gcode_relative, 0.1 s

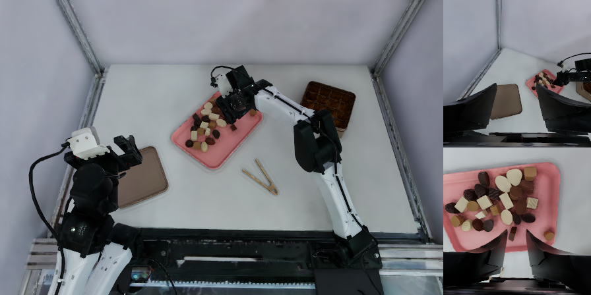R 478 21 56, 40 40 -83, 73 -69 1, 39. L 213 324 296, 97 22 -7, 23 -95 21, 90. Camera -178 35 946, 51 2 -86, 2 -100 -1

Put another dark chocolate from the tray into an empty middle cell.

T1 G91 G1 X0.1 Y0.1 Z-2.4 A0.0 B0.0 C0.0 S38.2
